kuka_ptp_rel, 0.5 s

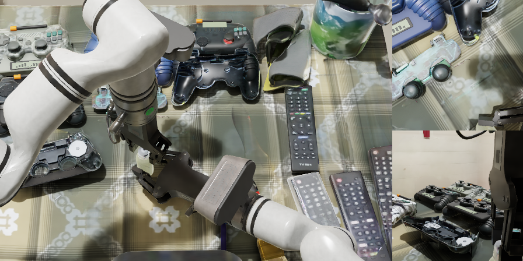R joints 7 109 -128 -91 -102 -18 120, 359 47 27, 53 77 -35, 82 -57 0, 26. L joints -79 -107 96 62 129 111 -201, 363 48 80, 0 -1 -100, -57 -82 1, 31. Camera 12 6 873, 43 -4 -90, -3 -100 3

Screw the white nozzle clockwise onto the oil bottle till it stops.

R: GRIP(0.0)
L: PTP_REL {A1 -0.13, A2 -0.17, A3 0.21, A4 -0.17, A5 0.22, A6 0.08, A7 0.00}
L: GRIP(0.0)
